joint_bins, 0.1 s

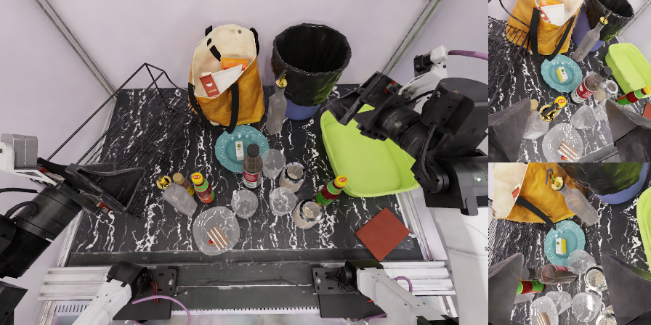R joints 2 67 83 -37 -13 30, 341 -233 384, 90 27 -35, 5 -85 -53, 86. L joints -15 40 74 -45 8 -21, 200 218 406, 91 -38 -19, -29 -88 38, 86. Camera 28 -13 780, 43 1 -90, -1 -100 -2

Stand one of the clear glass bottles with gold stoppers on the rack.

128 128 128 128 128 128 255 108 124 122 130 104 128 255
